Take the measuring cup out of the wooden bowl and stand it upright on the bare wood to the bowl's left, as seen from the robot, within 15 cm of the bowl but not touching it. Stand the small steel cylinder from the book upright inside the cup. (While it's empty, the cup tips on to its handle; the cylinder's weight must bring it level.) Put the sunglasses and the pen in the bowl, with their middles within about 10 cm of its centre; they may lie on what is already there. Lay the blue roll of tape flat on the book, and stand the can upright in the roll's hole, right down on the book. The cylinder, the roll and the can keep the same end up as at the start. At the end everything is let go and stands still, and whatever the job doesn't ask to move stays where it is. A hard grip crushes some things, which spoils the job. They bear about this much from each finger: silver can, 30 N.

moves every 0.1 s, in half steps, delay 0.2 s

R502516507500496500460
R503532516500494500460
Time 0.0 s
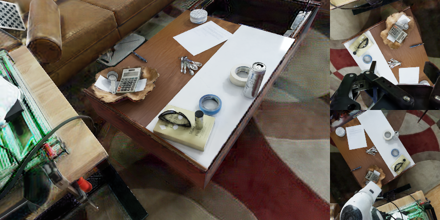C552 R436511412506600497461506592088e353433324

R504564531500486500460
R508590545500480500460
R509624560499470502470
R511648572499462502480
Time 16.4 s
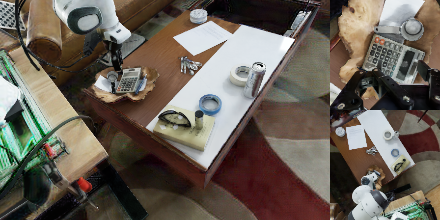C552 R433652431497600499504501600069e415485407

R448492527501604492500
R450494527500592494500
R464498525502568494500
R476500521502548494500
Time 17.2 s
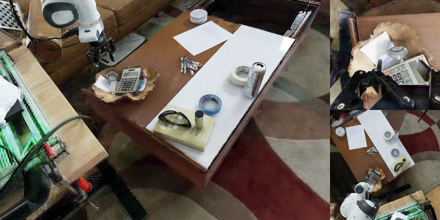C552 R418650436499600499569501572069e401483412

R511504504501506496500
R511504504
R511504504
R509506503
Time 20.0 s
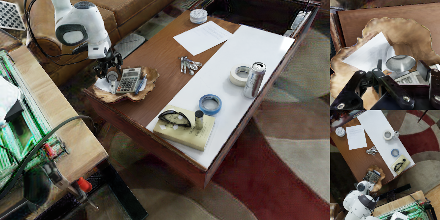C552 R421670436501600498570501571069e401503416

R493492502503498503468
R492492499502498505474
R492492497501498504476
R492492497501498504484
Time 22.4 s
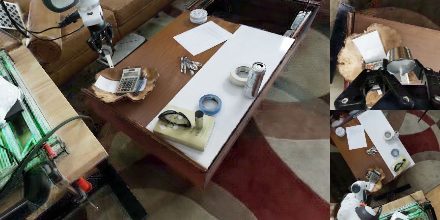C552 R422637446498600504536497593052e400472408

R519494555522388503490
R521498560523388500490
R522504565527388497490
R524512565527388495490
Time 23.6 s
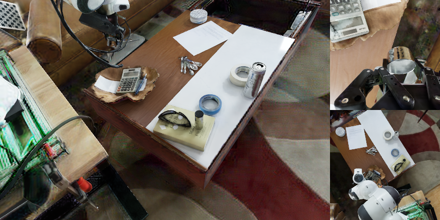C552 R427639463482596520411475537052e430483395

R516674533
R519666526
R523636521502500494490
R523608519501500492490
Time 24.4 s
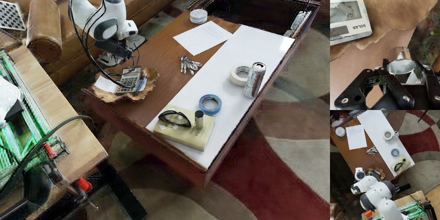C552 R426668468479595521410473535052e432510399

R520536505500498494490
R520532503500498494490
R516530501498498493490
R515530499498498493490
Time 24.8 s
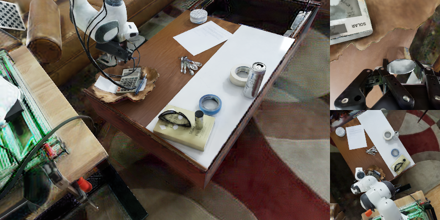C552 R426669469479595522410473535052e432513400

R513528500
R508522503
R505512504
R505504504
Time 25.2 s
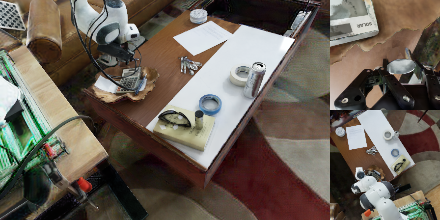C552 R428673468482596521409475534052e431515401

hold
hold
R499498496
R497498497
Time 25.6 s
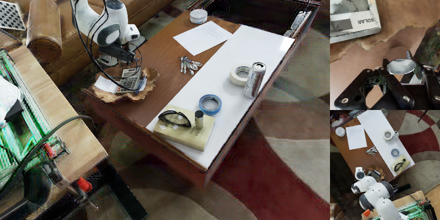C552 R429673469483596521409476534052e430516401

R497498497
R497498497
R497498497
R497498497
R497496497
R497496497
R497496497
R497496497
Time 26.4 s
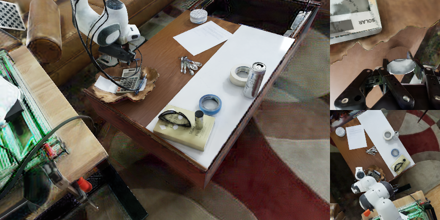C552 R429674469483596521409476535052e430516401

R497496497
R497496497
R497496497
R497496497499500502515
R496494499499500502515
R498494499500500500515
R501492503502500501507
R503476503
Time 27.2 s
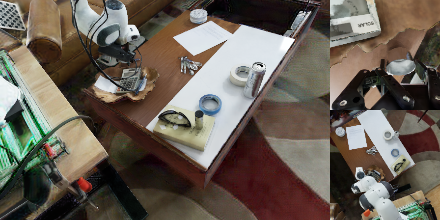C552 R428674468482596521409476535067e430516401

R504464506
R506426500
R510394495
R524386472500502500500
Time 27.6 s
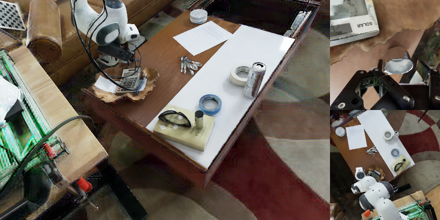C552 R428671468482596521409475535067e431511400

R538388452498504499500
R557412420493518502500
R571436398490530505500
R588456376485542506500
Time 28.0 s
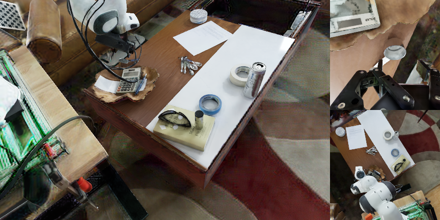C552 R433656464483596521410476537067e434500397

R600466363483550505500
R609470356482558504500
R611468357482562504500
R612466359480566504500
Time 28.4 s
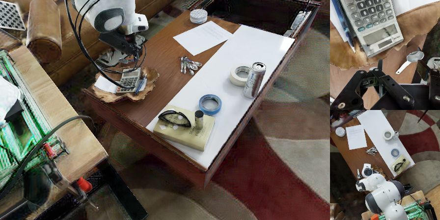C552 R448651445485597518422477558067e440490388

R612466361480570504500
R611466363480574504500
R610466367482574502500
R610466367482574502500
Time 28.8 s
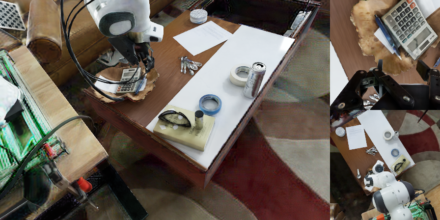C552 R466648421490599513447484583067e444484379

R609468369485576501500
R611468369485574501500
R612470372487572500500
R614472372487568500500
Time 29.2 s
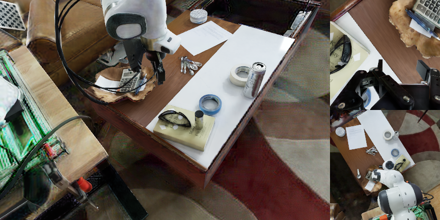C552 R482644399495600507483492598067e445479373

R621474377490566499500
R620478385492558497500
R618482393494550498500
R600486414496538499500
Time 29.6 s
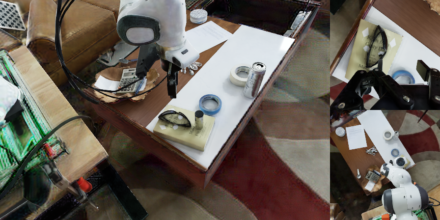C552 R498640376498600501517499599067e447477367

R587492433498530499500
R568498458500520500500e517520474
R556502473500514500500e515520480
R541508491500508500500
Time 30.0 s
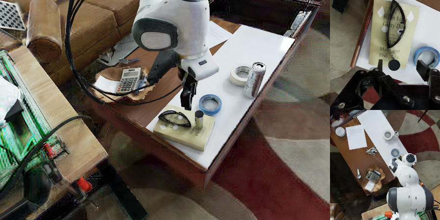C552 R510636362500600499534501594067e448476363

R530512500
R523514506
R520514509
R520514509
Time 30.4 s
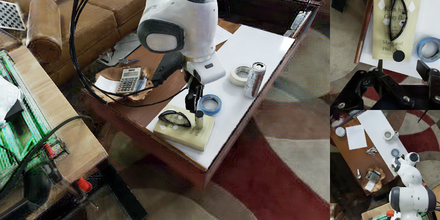C552 R512635359500600500538500592067e449476361

R520514509
R521514507
R515512505
R510508501
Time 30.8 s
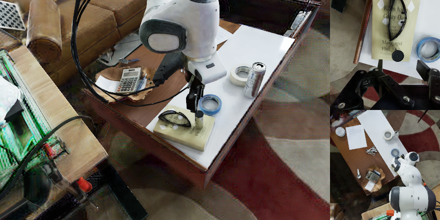C552 R513636360500600500538500593067e449477361

R504502499
hold
R499496497
R499494497
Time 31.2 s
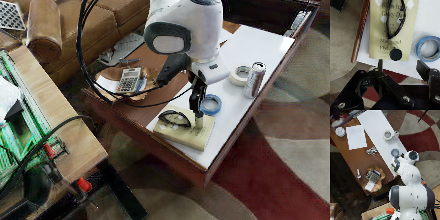C552 R515638361500600499537501593067e450479361

R496494499
R496496499
R496496501
R496496501
R496496501
R496496501
R496496501
R496496501
R496496501
R496496501
R497496501
R497496501
hold
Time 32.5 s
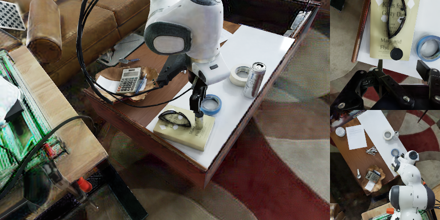C552 R515638360500600499537501593067e450479361

hold
hold
hold
hold
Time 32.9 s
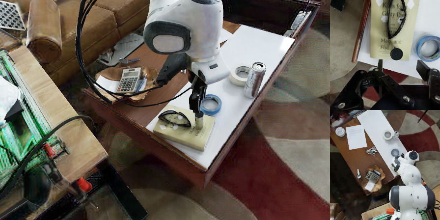C552 R514637360499600499537501593067e450480361

R504516501
R506530502
R509564503
R515598505
R520614503
R525620502
R528602499
R530580500503500492500
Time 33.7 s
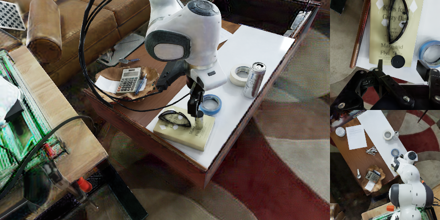C552 R512647361496600499537502593067e452486361

R532554500503500492500
R529536502503500492500
R523520500503500492476
R517510500500500494476
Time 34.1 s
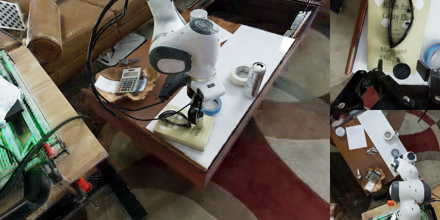C552 R513655361496600499537502593067e455493361

R515510499500500494460
R513510498500500494467
R513510498500500494477
R513510498500500494487
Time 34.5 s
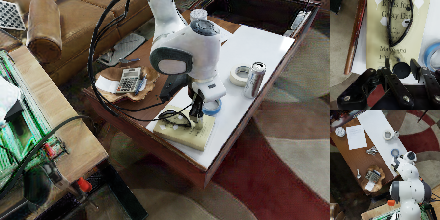C552 R513655361497600500537502593033e455494361

R513510498500500494489
R513510498500500494489
R511510500500500494489
R509512499
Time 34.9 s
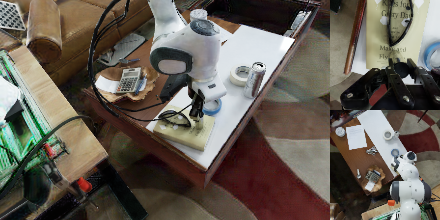C552 R514654361498600500537501593032e455494361

R504510499
R504510499
R504510499
R503496499
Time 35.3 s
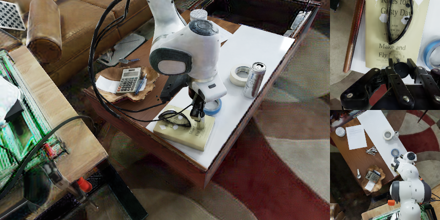C552 R515655361499600499537501593032e455494361

R502484501
R502444501
R497404503
R484356516
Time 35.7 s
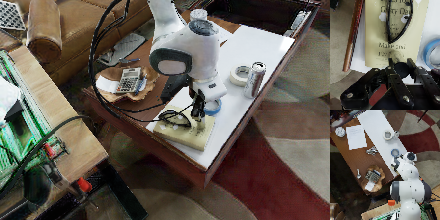C552 R516654361500600499538500593032e454492360

R468318525
R434310549500498506490
R406314571499500508490
R375348596499502510490
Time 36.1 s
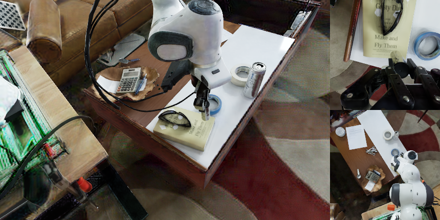C552 R518637364504600501536498593032e449480362

R359380612497504509490
R350420621497504509490
R349448623497504508490
R356468622496504505490
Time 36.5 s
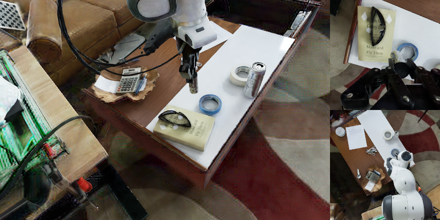C552 R504619382502600501535498594032e438464369

R366476619497504503490
R374480619497506501490
R380480621498506499490
R381478622498506499490
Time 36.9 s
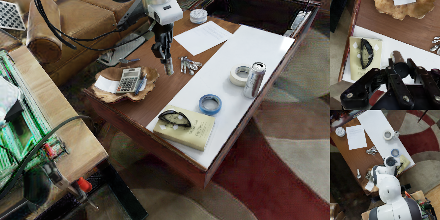C552 R484618404499600500534500594032e426459379

R383478623500506500490
R385478623500508500490
R387480624500508500490
R391480625498508499490
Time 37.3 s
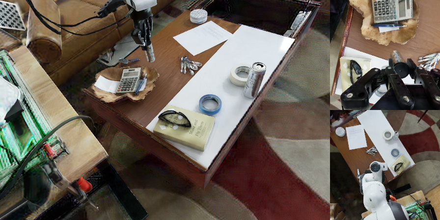C552 R468618422499600500534500594032e417458388

R394482628498508499490
R404490619497506501490
R411498611497506503490e439518540
R431512590495506502490
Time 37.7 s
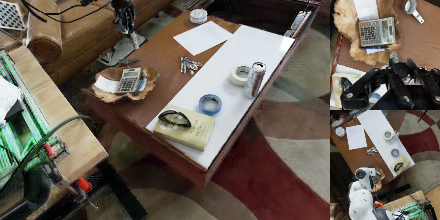C552 R449616445501600502534498594032e405458396

R447524575495506502490
R458534560493506502490
R465542553493504502490
R467550548493504502490
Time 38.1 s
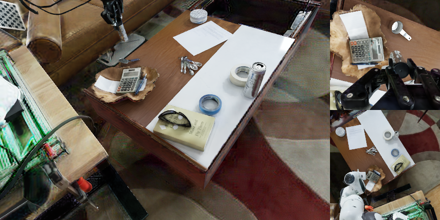C552 R438617458501600503535497593032e398461401

R467556546495504502490
R471562541495504502490
R474568538495504502490
R480572533
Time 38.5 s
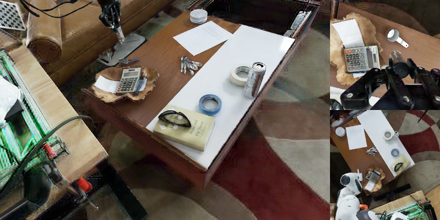C552 R433625464501600502536498593032e396468406

R483576530
R489580526
R492580523
R497578520
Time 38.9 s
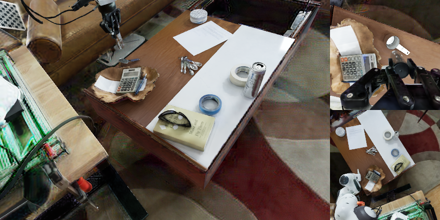C552 R430635467500600500536500593032e396477411

R499576516
R501560515
R501544515
R503524516
